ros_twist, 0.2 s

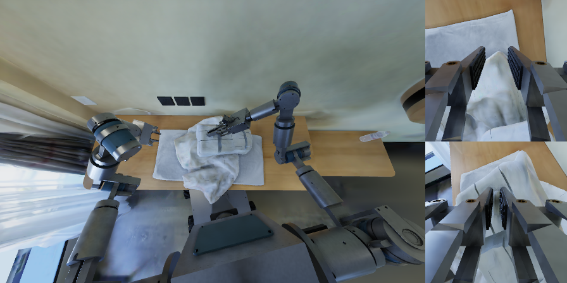R 464 -17 289, 11 69 -71, 86 -42 -28, 9. L 513 257 267, 26 5 -97, 87 -45 21, 31. Camera 246 20 874, 28 -6 -96, -21 -98 0

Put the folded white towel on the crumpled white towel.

right_twist: {linear: {x: 0.005, y: 0.058, z: -0.013}, angular: {x: -0.03, y: 0.02, z: -0.01}}
right_gripper: {position: 0.000}
left_twist: {linear: {x: 0.000, y: 0.000, z: 0.000}, angular: {x: 0.00, y: 0.00, z: 0.00}}
left_gripper: {position: 0.030}
